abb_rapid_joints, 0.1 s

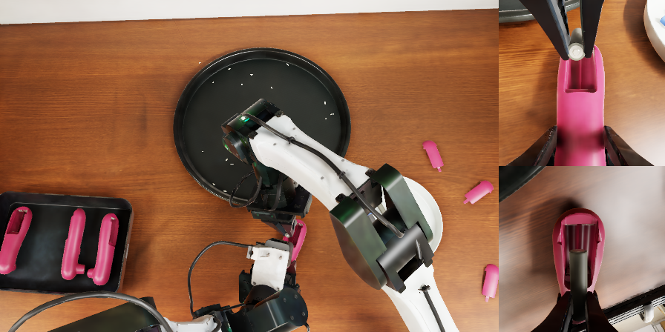R joints 40 137 111 -92 -7 56, 251 -5 61, -43 -19 -88, -21 -93 31, 9. L joints -67 92 17 29 -32 -44, 191 2 34, 69 -35 -63, -27 -94 22, 31. Camera 29 37 925, 37 3 -93, 0 -100 -3
T_ROB_R: MoveAbsJ [40.4,136.8,111.0,-92.2,-7.3,55.7], vmax, fine, tool0;
T_ROB_R: g_MoveTo 9.2;
T_ROB_L: MoveAbsJ [-67.2,92.2,17.1,28.8,-31.9,-44.0], vmax, fine, tool0;
T_ROB_L: g_MoveTo 30.7;

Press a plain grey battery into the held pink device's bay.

T_ROB_R: MoveAbsJ [39.7,138.6,112.3,-92.3,-8.5,55.9], vmax, fine, tool0;
T_ROB_R: g_MoveTo 0.0;
T_ROB_L: g_MoveTo 18.0;
